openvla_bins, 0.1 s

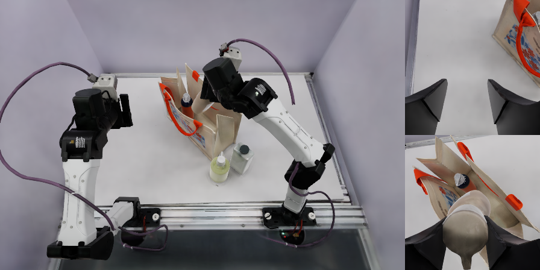R 31 -150 757, -19 -47 86, 97 7 25, 47. L -273 -72 750, -2 -49 87, 100 -2 1, 57. Camera 961, 0 -50 -87

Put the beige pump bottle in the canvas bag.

125 132 145 120 135 124 4 128 128 128 128 128 128 171
